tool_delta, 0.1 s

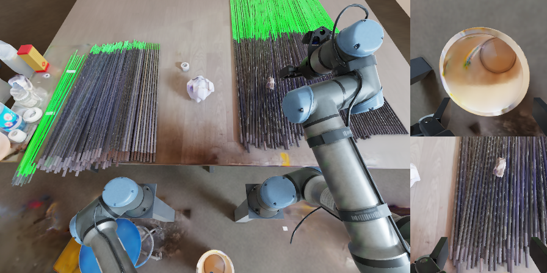R 320 539 522, -2 87 49, 100 2 1, 88. L 12 1335 -291, 16 95 27, -67 31 -67, 87. Camera 1789, -2 89 46, 100 2 0

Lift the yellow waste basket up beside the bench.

L482566551505505500500
